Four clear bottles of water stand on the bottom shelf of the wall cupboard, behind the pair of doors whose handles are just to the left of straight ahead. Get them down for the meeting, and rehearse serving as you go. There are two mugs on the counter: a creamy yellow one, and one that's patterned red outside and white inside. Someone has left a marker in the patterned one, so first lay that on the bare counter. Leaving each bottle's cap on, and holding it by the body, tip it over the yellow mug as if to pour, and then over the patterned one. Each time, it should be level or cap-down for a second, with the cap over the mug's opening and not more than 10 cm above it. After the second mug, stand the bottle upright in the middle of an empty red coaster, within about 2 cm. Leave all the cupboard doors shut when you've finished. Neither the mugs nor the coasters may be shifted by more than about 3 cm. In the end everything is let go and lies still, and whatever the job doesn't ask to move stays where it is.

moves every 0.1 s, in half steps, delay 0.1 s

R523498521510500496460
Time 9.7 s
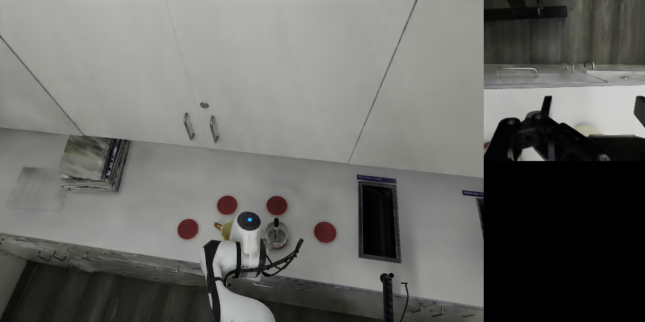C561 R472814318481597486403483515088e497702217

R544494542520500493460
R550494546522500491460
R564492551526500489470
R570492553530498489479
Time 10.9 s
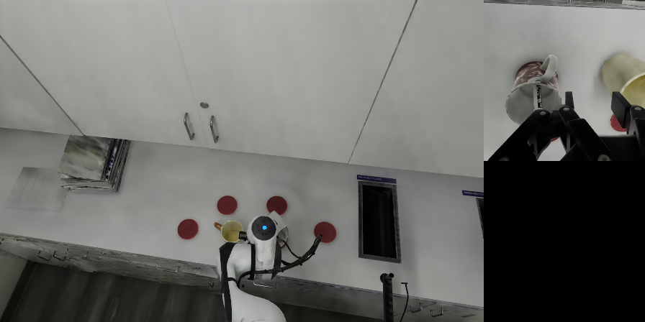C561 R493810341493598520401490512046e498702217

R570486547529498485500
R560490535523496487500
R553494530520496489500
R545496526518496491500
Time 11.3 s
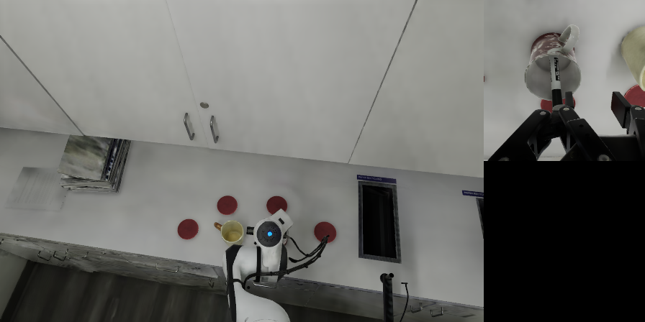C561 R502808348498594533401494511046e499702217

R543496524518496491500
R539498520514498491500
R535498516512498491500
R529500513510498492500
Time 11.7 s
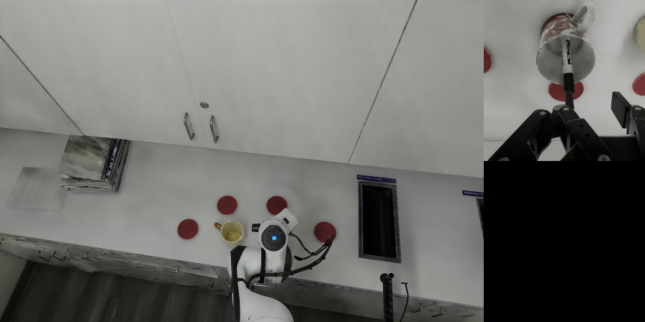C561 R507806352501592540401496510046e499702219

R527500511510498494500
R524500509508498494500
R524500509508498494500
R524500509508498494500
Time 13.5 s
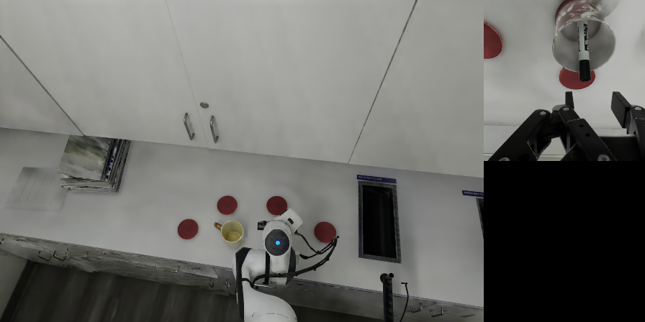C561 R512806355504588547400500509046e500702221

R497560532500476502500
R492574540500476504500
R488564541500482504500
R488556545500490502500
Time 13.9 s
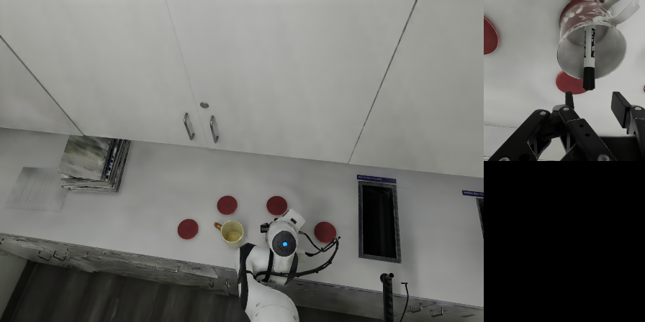C561 R514813357500588547400501498046e500703226

R488544545
R486536543
R486528537
R486524535
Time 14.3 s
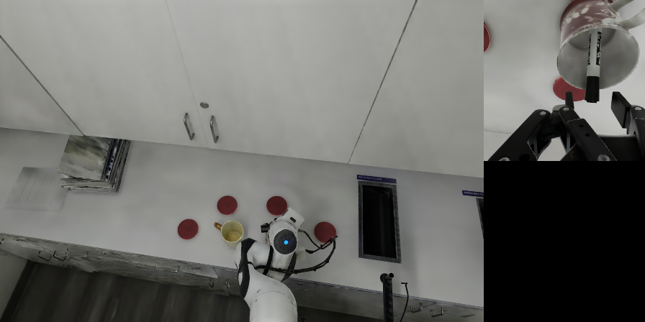C561 R514820360499588547400502494046e501705233

R485520533
R485520531
R485520529
R485516527
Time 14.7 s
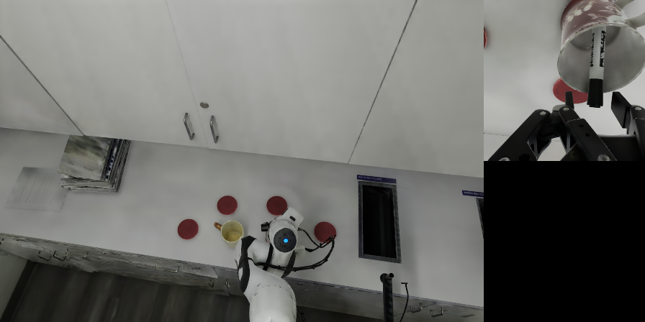C561 R514823362499588547400502494046e501706237

R483516527
R481516527
R481512525500500506460
R481510523500500506460
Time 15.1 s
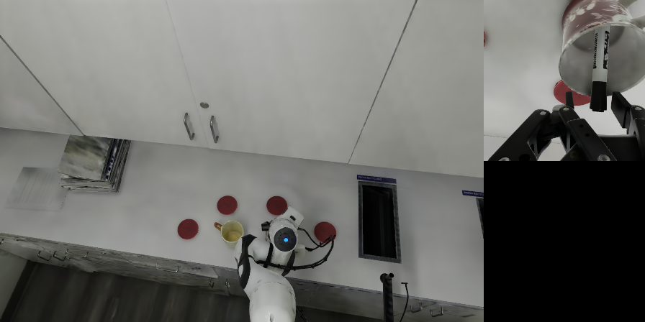C561 R514825363499588547400502494045e501707239

R483506521500500504460
R485504519500502504466
R485502517500502504475
R485504517500502504482
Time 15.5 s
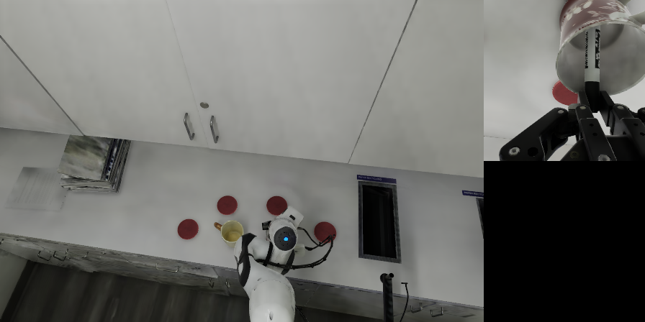C561 R514825364499588547400502494019e500707240

R485504515500502504482
R486504511500502504482
R490504506
R494504502
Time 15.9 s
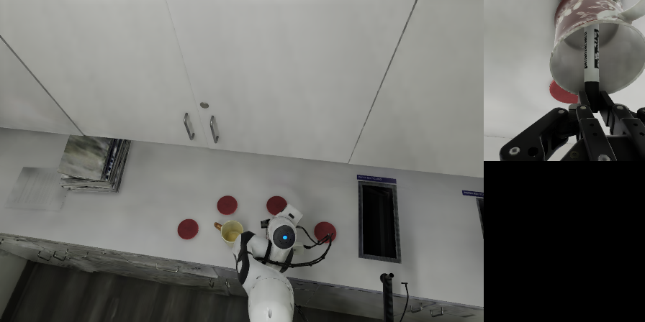C561 R512825366498588547400501494018e500708242

R498504498
R500504496
R500504496
R500504496
R500504496
R500504496
R500504496
R500502496
R500502496
R500502496
R500502496
R500502496
R500502496
R500502496
R500502496
R500470502498498502490
R498440508498496502490
R499396518498492504490
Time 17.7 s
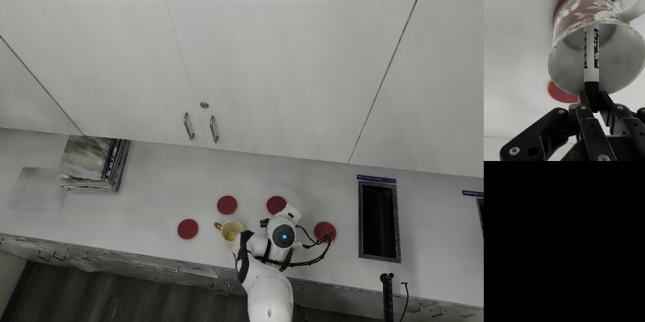C561 R511826366497588547400500495018e500708242

R501352530500492504490
R518340535492488502490
R531346533484486499490
R556406509474486491490
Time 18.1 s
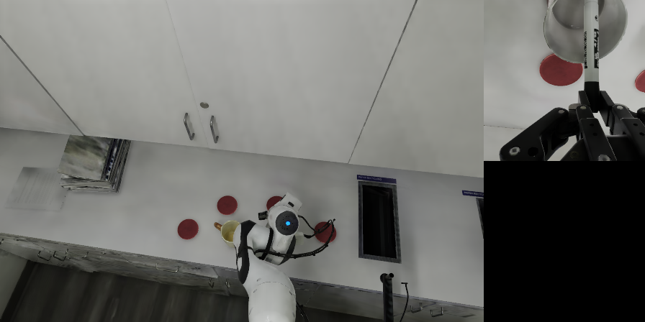C561 R509811369491590543401496488018e501706237

R580462490467488485490
R579500484471492485490
R581526480473492485490
R579538478473490485490
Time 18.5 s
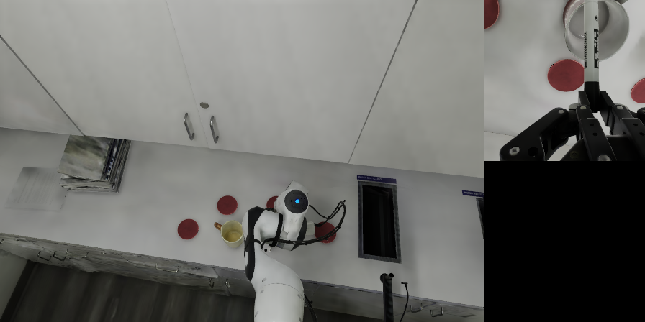C561 R516806366491596528402497481018e502706237

R583542474471488483490
R587544472471486483490
R587544472473486483490
R587544470473488483490
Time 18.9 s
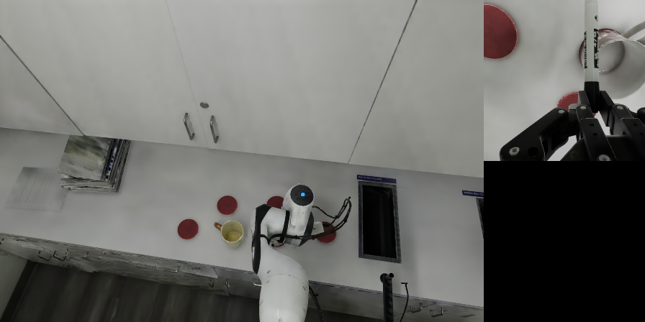C561 R524816360495599512403498474018e504708243

R571528481479490485490
R569528483479490485490
R571532481477490485490
R577540477475488483490
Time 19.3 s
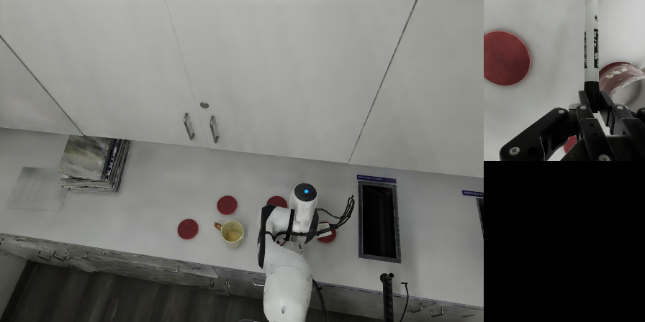C561 R531825354499600499405499469018e505711248

R569528485481490485490
R567536487479490485490
R567540487477488485490
R567544485475488483490
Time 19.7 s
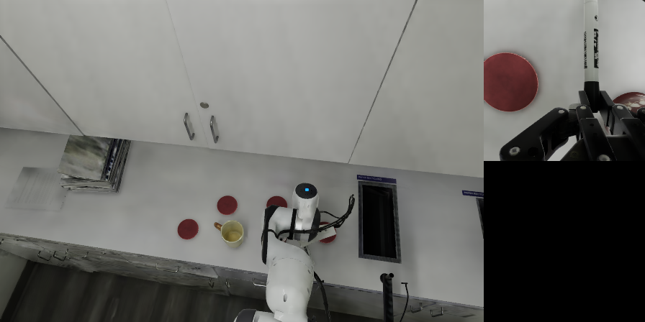C561 R537833349504599487407499463018e506715254

R560530495481490485490
R552528502483492487490
R544522508485492487490
R540518510487492487490
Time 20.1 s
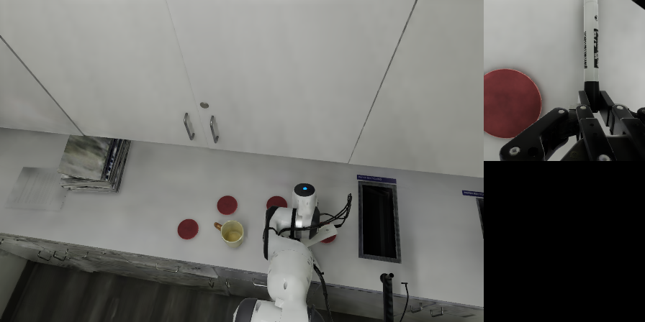C561 R541842346509597476409498459018e507719260

R539514512489492486490
R535508512491494488490
R531502515493494488490
R527498517493494488490
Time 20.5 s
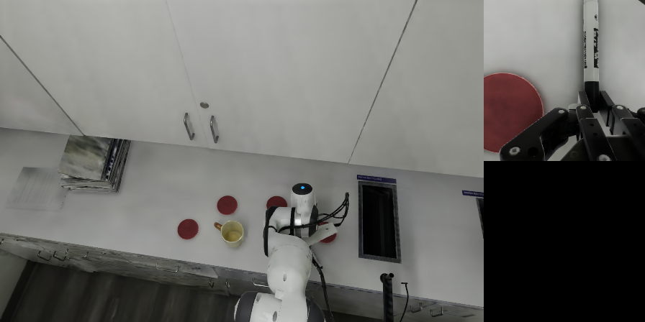C561 R543847345512595470410497456018e507723265

R527498517495494488490
R525500517496496490490
R525502517496496490490
R527502517496496490490
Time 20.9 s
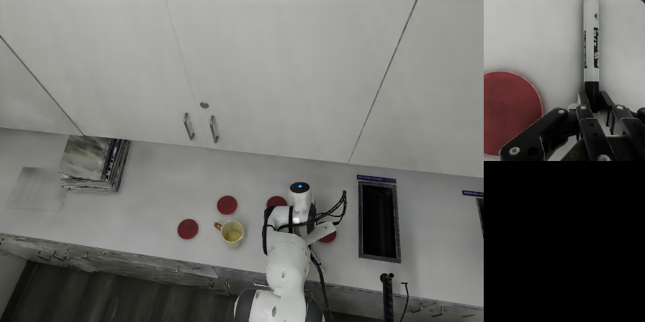C561 R543849345513594467411497454018e507725267

R525502517498496490490
R525502517500498490490
R525502517502498492490
R525502517502498492490
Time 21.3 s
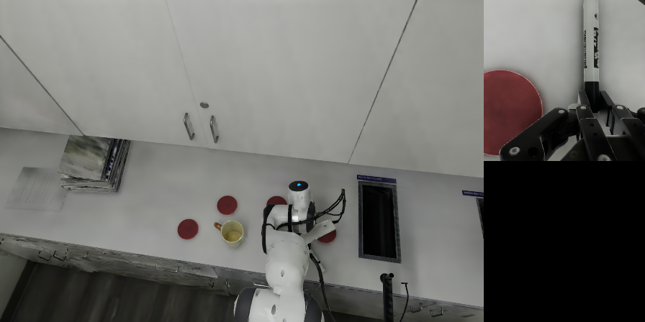C561 R543849345514593466412496453018e507726268

R525502517502498492490
R525502517502498492490
R525502517502500492490
R525502517502500492490
R525502517502500492490
R525502515502500492490
R523502513502500492490
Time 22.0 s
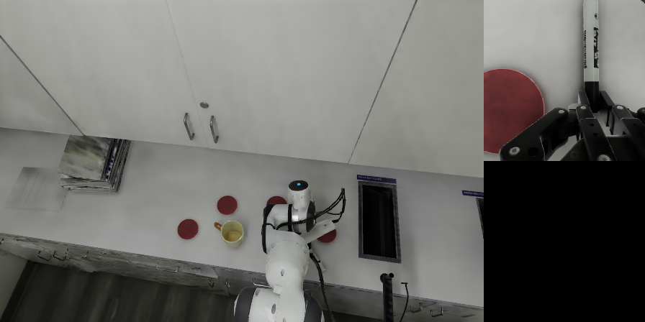C561 R543849345515593465412497453018e507726268

R523502511502500492490
R521502511502500492490
R521502511502500494490
R521502511502500494490
R521502511502502494490
R521502511502502494490
R521502511502502494490
R521502511502502494490
R521502511502502494490
R520502509502500494490
R510502506502500496490
R500500500500500500490
R500500500500500500523
R500500500500500500523
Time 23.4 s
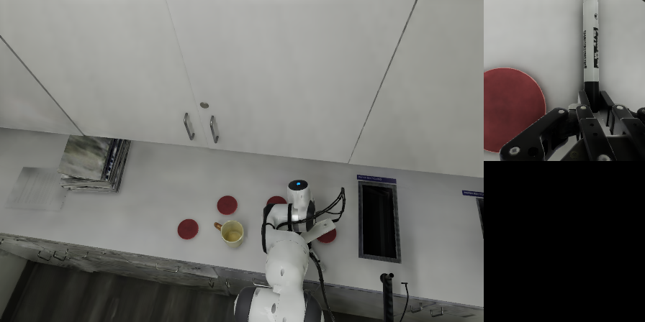C561 R544849345515593465412497452018e507726269

R500500500500500500523
R502494502500500500514
R504492502502502500506
R504492504
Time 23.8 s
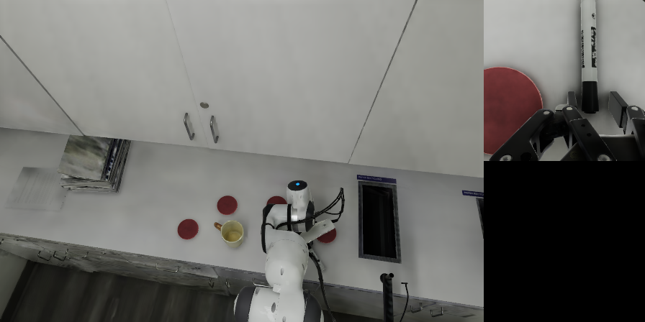C561 R543850345515592465412496452041e507727269

R504492502
R504492502
R504492502
R504492502
R502492502
R500494500
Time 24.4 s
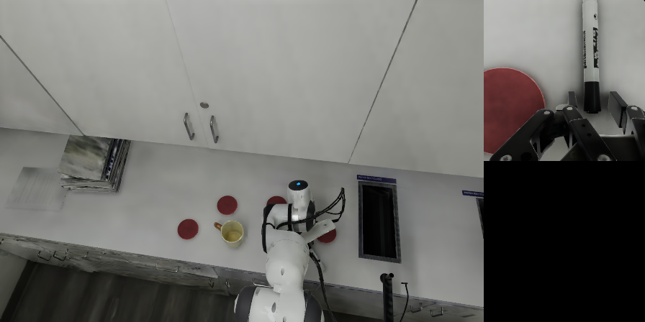C561 R544850345515592465412496452041e507726269

R498462500508502502500
R496432500514504505500
R482392505522508507500
R468366503527510511500
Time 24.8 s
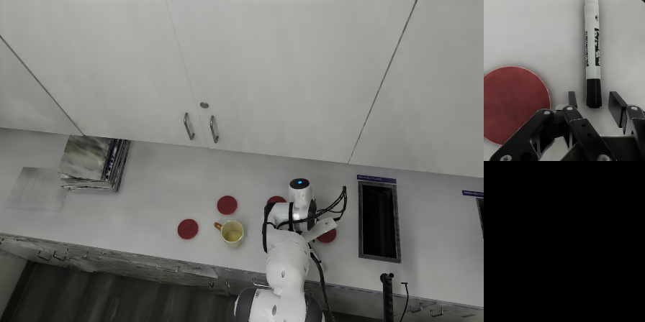C561 R544844347515594468412498453041e507724266

R448354504531510511500
R434352505531510511500
R422358505531510511500
R414364506531510511500
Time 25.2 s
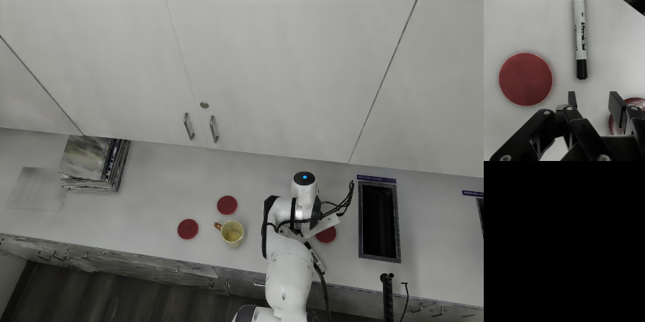C561 R540822352509598483410501457041e506715254

R410368508530510509500
R410372510530510509500
R411374514530510509500
R411374518531510511500
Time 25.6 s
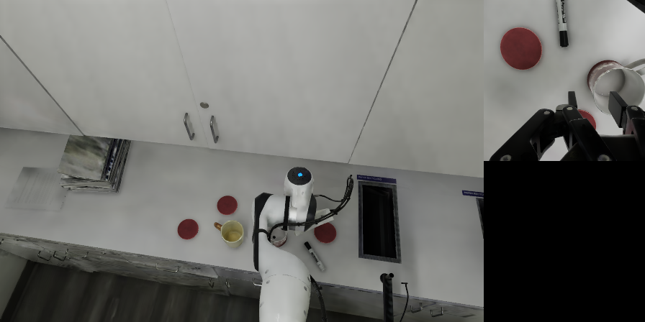C561 R528800356504600499408503461041e503708241

R413376520531510511500
R413376522531508511500
R415374526532508509500
R415372530532508509500
